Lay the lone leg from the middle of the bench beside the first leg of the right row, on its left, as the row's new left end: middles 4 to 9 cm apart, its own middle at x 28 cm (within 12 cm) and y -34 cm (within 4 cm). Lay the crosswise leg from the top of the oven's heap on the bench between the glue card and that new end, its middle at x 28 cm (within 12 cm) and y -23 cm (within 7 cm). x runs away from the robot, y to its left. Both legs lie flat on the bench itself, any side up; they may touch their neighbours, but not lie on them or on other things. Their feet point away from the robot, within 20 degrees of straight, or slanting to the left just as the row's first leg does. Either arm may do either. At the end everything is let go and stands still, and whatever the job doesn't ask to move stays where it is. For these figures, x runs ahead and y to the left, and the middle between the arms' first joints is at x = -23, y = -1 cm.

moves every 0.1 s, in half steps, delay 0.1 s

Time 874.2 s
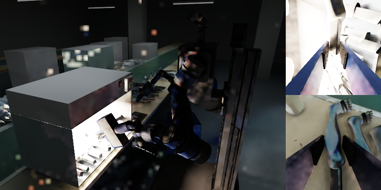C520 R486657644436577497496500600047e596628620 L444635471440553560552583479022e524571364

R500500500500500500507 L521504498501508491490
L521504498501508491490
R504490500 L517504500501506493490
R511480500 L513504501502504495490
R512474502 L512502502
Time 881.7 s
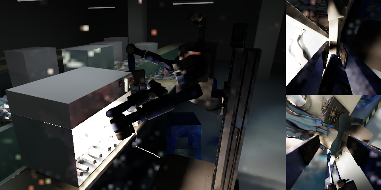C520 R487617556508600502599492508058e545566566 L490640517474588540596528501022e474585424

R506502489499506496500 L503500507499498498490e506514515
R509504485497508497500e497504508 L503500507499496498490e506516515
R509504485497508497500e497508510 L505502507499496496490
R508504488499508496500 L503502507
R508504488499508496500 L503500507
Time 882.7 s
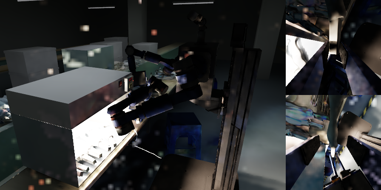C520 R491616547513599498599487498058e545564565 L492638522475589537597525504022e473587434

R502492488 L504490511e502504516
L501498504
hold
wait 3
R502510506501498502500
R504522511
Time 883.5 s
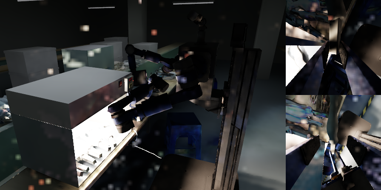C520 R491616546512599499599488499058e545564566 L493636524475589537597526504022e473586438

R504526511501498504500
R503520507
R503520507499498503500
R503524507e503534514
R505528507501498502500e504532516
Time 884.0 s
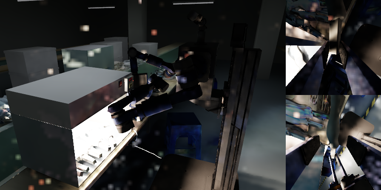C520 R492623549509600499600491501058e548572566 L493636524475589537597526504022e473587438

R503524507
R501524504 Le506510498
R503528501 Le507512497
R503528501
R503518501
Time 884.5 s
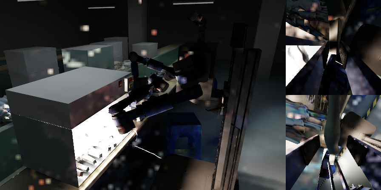C520 R493629549509600500600491501058e549577567 L493636524475589537597525504022e474588438

R501506502500500500460
R500500500500500500460
R498500501500500500465
R500500500500500500467
R502500499500500500467
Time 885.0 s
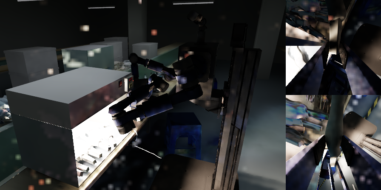C520 R493630550509600500600491501033e549578567 L493636524475589538597526503022e474588438

R500500500500500500467
L500500500500500500530
L500500500502500499530
L502500499501500502517
hold
hold
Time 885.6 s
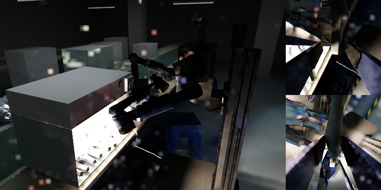C520 R493630550509600500600491501033e549578568 L492636524474589538596526506051e474588438

hold
R502490514 L504486494
R501480530 L508472488
R502476536500496500490 L507468486
R500474539500492500490 L507468486
R501474540500482500490 L500468478
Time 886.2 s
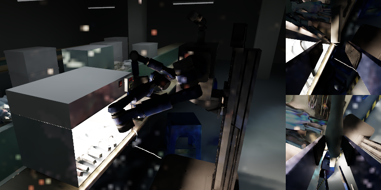C520 R493625556509600500599491505033e548579571 L494630521474589538596526505051e473586438

R502472542500472500490 L490470470
R502472542501468502490 L485472467
R500472543501466502490 L485472469
R500484526502482499490 L491484482
R499496507 L498496494
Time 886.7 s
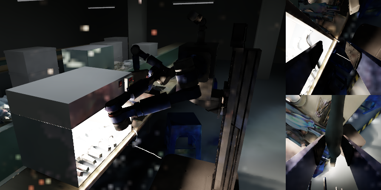C520 R494618567508600502595491530033e545580576 L492623514474589538596526505051e471582434

hold
hold
hold
R500506511500494500490
R502510521499486498490
R501512523499488498490
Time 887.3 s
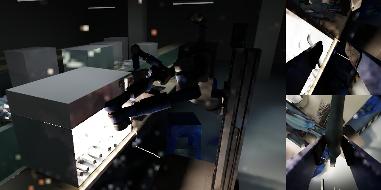C520 R494619569509600503593491535033e544581578 L492623514474589538596526505051e471582433

R501512523499488498490
R502512525499486498490
R502514525499486498490
R501514523499488498490
R499512524499488498490
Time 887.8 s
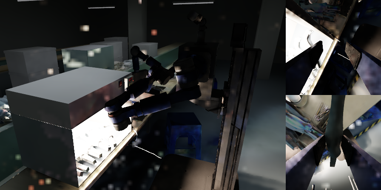C520 R494622575510599503588490546033e544584584 L492623514474589538596526505051e471582433

R500512526499486498490
R502512525501486497490
R501512523501486497490
R501512523499486498490
R502514525499488498490
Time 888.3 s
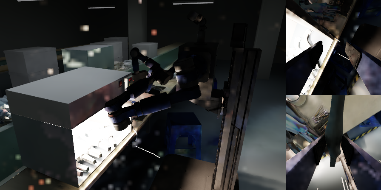C520 R494626582512599504580488559033e543587589 L492623514474589538596526505051e471582433

R502514525499486498490
R501512523499486498490
R499512524499488498490
R500512526499486498490
R500514526501486497490
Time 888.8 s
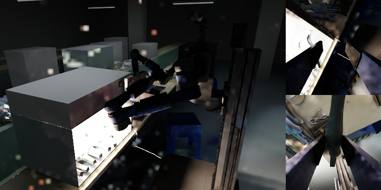C520 R494629588513599505572488569033e543589594 L492623514474589538596526505051e471582433

R499514524501488497490
R499512524499488498490
R499514524499486498490
R497514525499486498490
R496514523499486498490
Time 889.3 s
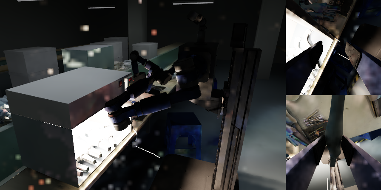C520 R494633594514599506562487577033e544591600 L492623514474589538596526505051e471582433

R496514523499486498490
R496514523499486498490
R497514525501486497490
R496514523501488497490
R494514522499488498490
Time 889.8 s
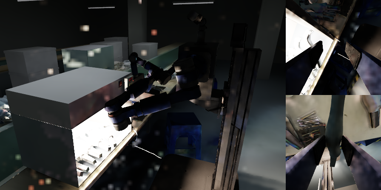C520 R493636601515599508551486585033e544592604 L492623514474589538596526505051e471582433

R494514522499486498490
R495514524499486498490
R495514524499486498490
R494516522499486498490
R494516522499486498490
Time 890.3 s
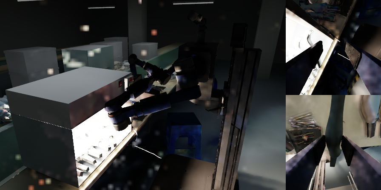C520 R491640606515598509538486591033e543592609 L492623514474589538596526505051e471582433

R494516522499486498490
R493514520499488498490
R494514522501488497490
R492516523501486497490
R491516521499486498490
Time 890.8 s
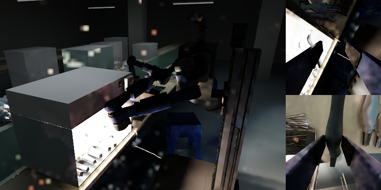C520 R489645612516598511525485596033e543591613 L492623514474589538596526505052e471582433

R493516520499488498490
R495520515499490498490
R493524509499490498490
R492526507500492500490
R494520507500494500490
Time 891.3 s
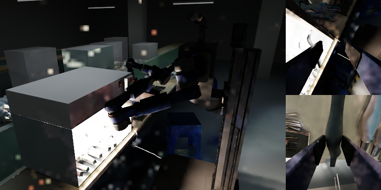C520 R487651616516598512515486598033e543591615 L492623514474589538596526505052e471582433

R498520505
R499522503
R500512500500498500521
R500504500500498500521
R500502500500500500512
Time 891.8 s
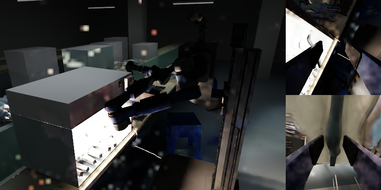C520 R487654616516598512513486598053e543591615 L492623514474589538596526505052e471582433

hold
hold
hold
R501468502
R503436501499500503500
R510430498495502515500
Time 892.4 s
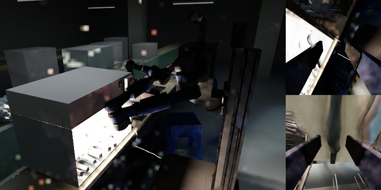C520 R487648616515598512513486598053e545593616 L492623514474589538596526505052e471582433

R521438498493502526500
R524446501490502530500
R525450498490502530500
R522456500492502527500e533538502
R519460499493502525500e527530498
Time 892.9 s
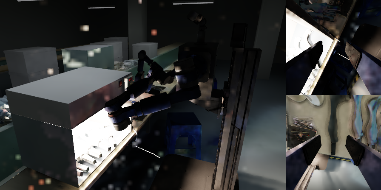C520 R493632616489599504517498599053e552602620 L492623514474589538596526505052e471582433

R512478497496502512500
R504498500
hold
hold
hold
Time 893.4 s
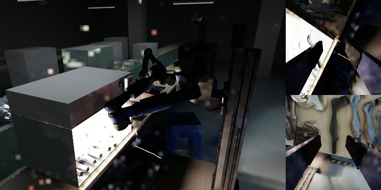C520 R494629616483599502518501598053e554605620 L492623514474589538596526505052e471582433

hold
hold
hold
hold
hold
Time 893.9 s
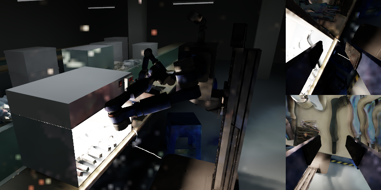C520 R494629616483599502518501598053e554605620 L492623514474589538596526505052e471582433

hold
hold
hold
hold
hold
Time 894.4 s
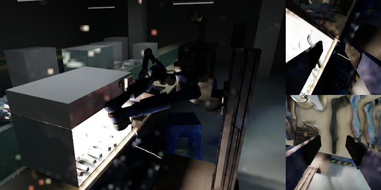C520 R494629616483599502518501598053e554605620 L492623514474589538596526505052e471582433

done
